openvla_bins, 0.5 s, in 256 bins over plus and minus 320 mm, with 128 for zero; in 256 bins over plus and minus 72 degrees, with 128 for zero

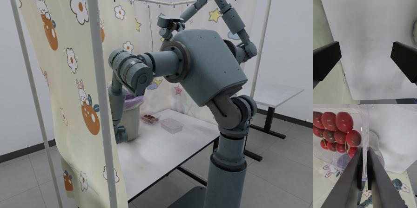R -39 -171 1290, -39 90 21, 71 44 -55, 6. L -399 163 1087, 1 94 34, 77 -23 60, 88. Camera 665, 0 -94 -34

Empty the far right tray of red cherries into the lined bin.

105 112 94 120 112 118 7 128 128 128 128 128 128 254
